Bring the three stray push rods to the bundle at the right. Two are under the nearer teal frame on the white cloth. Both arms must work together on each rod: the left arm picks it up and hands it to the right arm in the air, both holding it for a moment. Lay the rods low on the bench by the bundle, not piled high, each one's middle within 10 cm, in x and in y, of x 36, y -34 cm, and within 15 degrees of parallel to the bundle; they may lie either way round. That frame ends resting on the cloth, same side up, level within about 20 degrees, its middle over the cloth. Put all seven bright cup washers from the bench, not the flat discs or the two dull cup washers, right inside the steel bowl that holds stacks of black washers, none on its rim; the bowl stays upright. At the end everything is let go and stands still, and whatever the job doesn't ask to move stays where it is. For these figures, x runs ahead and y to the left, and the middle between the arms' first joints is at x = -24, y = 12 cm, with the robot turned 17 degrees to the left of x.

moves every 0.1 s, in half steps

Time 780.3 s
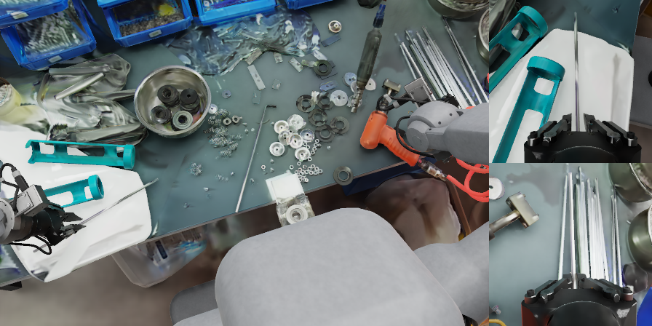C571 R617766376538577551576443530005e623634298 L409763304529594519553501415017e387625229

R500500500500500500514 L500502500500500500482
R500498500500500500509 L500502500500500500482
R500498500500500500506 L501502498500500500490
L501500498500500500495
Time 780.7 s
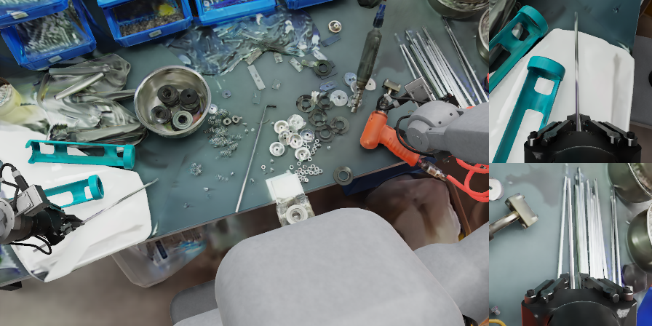C571 R617766376538577551576443530014e623634297 L409763304529594519553501415005e387625229

L500500500500500500495
L500500500500500500495
R496486493 L500484500
R492472490 L500470500
R468444481499494504500 L501432502
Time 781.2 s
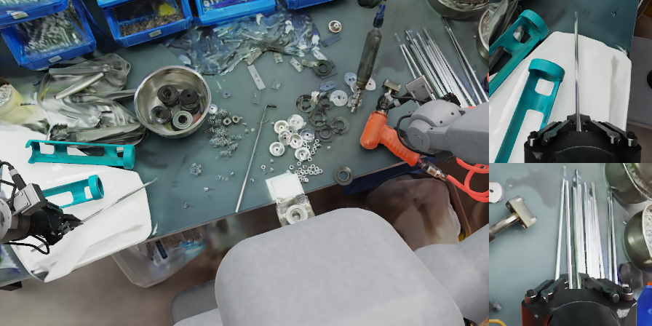C571 R616761374538578551577443530014e622629295 L409759304529594518553500415005e389622227

R448424471496488507500 L501402502
R417422469494476515500 L524388519502502501495
R398434465490468522500 L548394530501504502495
R390442463488464522500e457422436 L585432544501510502495
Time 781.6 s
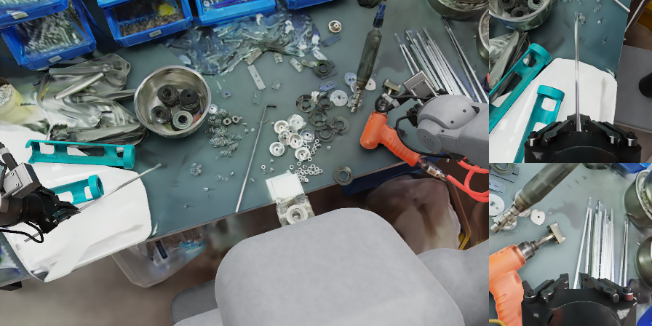C571 R598747368518584551576455548014e617614282 L416739308529594518552500415005e396613223

R389444467487462517500e455432446 L608466553501514502495
R386454469487458515500 L621492550499514502495
R379458471487456515500 L620498552499514502495
R377468470489456511500e475476487 L621500550498514501495
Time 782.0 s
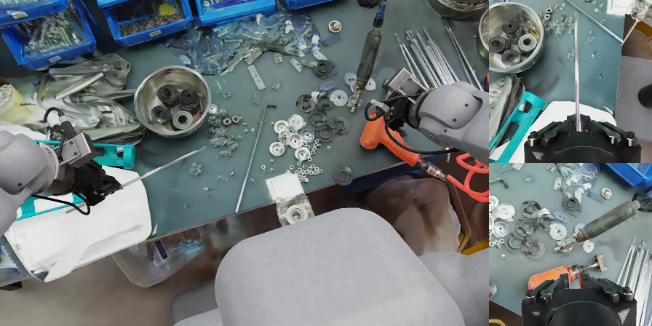C571 R574739361493590543562470573014e611605275 L439737318529595515545501411006e403609237

R377474472490454508500e472480505 L620500552498512501494
R374484467488452507504 L619498556499512502494
R375484472488452507500 L619498556499514502494
R376484474488452505505 L610498551499512502494
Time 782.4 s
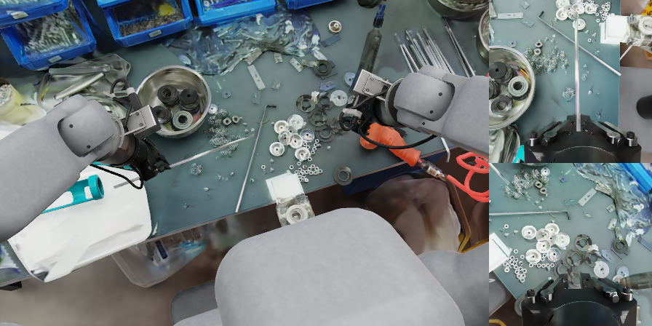C571 R548735354476593529534480592017e606603279 L463736329529595512537500407006e413607255

R376484476489452503500 L603498549502512501494
R374484474487452503500 L573498537502508501494
R374484474487452503500 L547498524
R376484476487452501500 L522498512
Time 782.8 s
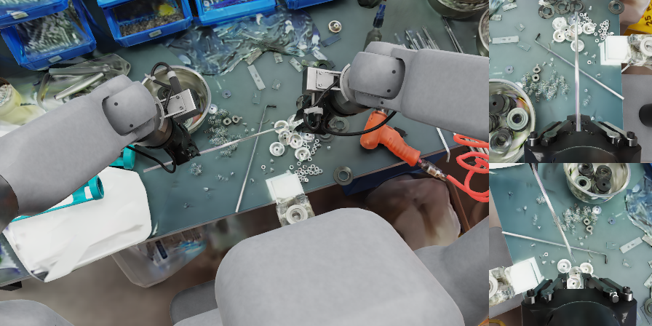C571 R522732347467594509500491600019e595602290 L476736335529595511533501406006e420607265

R376486476488452499500 L509500507
R389486482490458499500
R403488484490462499500
R434492492494474498505
